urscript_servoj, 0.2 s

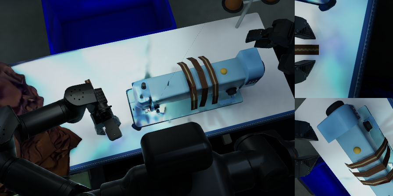R joints 30 -81 -56 -105 -8 -46 93, 393 -395 332, 38 21 -90, 45 80 39, 33. L joints 85 128 59 -118 -12 -10 -67, 291 166 14, -10 -3 -99, -20 98 -1, 46. Camera -2 78 1252, 30 -8 -95, -25 -97 0
servoj([0.5284, -1.4091, -0.9836, -1.8353, -0.1460, -0.8027, 1.6188]) # right
rq_move(178) # right
servoj([1.4824, 2.2338, 1.0344, -2.0638, -0.2046, -0.1675, -1.1627]) # left
rq_move(146) # left

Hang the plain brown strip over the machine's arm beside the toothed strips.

rq_move(175) # right
servoj([1.4868, 2.2385, 1.0330, -2.0555, -0.2074, -0.1679, -1.1583]) # left
rq_move(149) # left
